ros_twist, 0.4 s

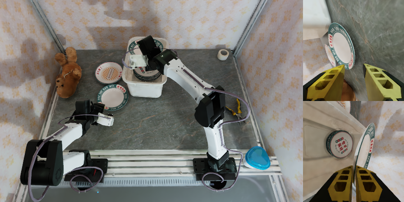R 467 6 257, 73 15 -67, 65 12 75, 5. L 281 256 53, 65 -24 -72, -68 23 -70, 39. Camera -170 -5 946, 50 0 -87, -1 -100 0

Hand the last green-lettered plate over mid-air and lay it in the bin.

right_twist: {linear: {x: 0.042, y: 0.001, z: -0.153}, angular: {x: -0.03, y: 0.16, z: 0.02}}
right_gripper: {position: 0.000}
left_twist: {linear: {x: 0.020, y: -0.008, z: -0.019}, angular: {x: 0.00, y: 0.00, z: 0.00}}
left_gripper: {position: 0.040}
